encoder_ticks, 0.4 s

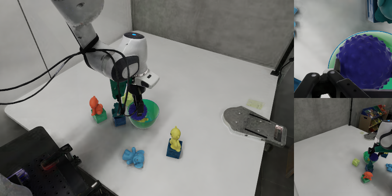R joints 10 34 -4 -126 5 159 36, 539 54 115, 0 -1 -100, 54 84 -1, 72. Camera 146 -377 718, 53 51 -68, 69 -72 1
2164,2432,2006,616,2100,3858,2459,72

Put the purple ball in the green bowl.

2162,2438,2009,624,2101,3856,2459,32
